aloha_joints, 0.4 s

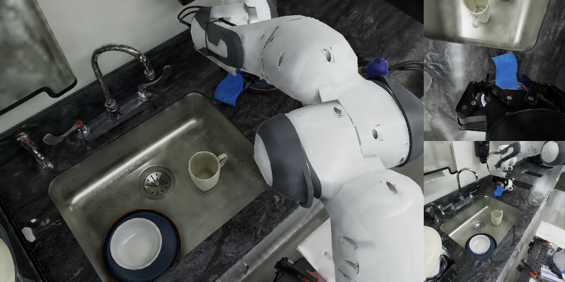R joints -18 40 -8 -81 6 120 54, 664 -293 74, -1 1 -100, 99 12 -1, 87. Camera 173 177 855, 40 -31 -86, -62 -79 0
[-0.317, 0.702, -0.134, -1.405, 0.099, 2.095, 0.947, 0.99]

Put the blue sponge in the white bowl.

[-0.319, 0.782, -0.123, -1.404, 0.109, 2.195, 0.945, 1.00]
